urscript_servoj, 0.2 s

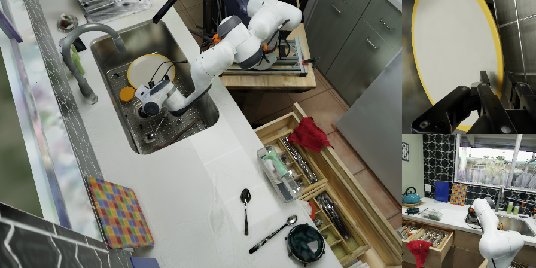R joints -26 65 -39 -88 -8 120 31, 190 -594 55, -74 -12 -66, 65 12 -75, 24. Camera 1115 -334 1382, -45 0 -89, -1 100 0
servoj([-0.4500, 1.1272, -0.6798, -1.5287, -0.1423, 2.0884, 0.5444])
rq_move(186)

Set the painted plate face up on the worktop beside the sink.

servoj([-0.4469, 1.1081, -0.6778, -1.5664, -0.1430, 2.1363, 0.5382])
rq_move(219)
